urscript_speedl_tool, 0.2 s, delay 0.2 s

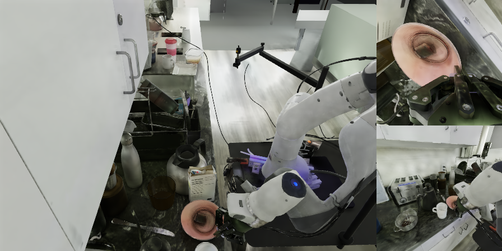R 103 793 434, -48 87 12, 60 42 -68, 4. Camera 993, 0 62 79, 100 0 0

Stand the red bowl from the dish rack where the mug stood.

speedl(in_tool([-0.002, 0.000, 0.002, -0.01, 0.00, 0.00]), a=5)
rq_move(255)
